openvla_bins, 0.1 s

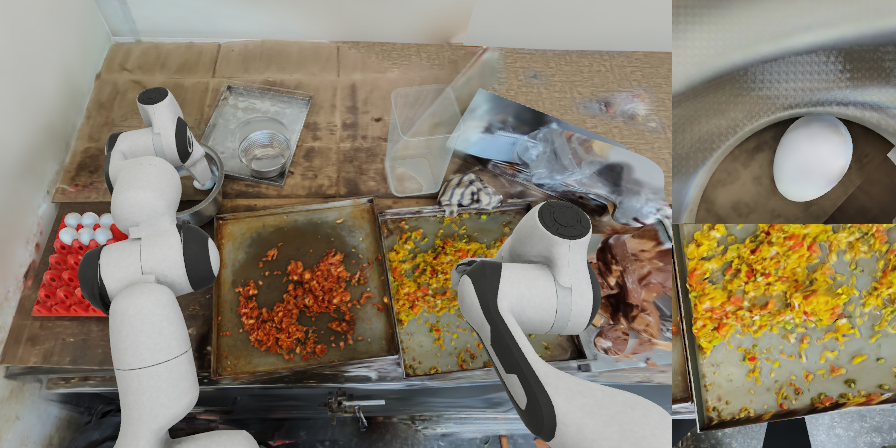R 306 125 890, 0 47 88, 100 4 -1, 78. L -405 -151 1304, 1 48 88, 71 62 -34, 55. Camera 1164, -1 -48 -88

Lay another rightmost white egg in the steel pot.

128 128 128 128 128 128 255 126 125 117 128 128 128 179
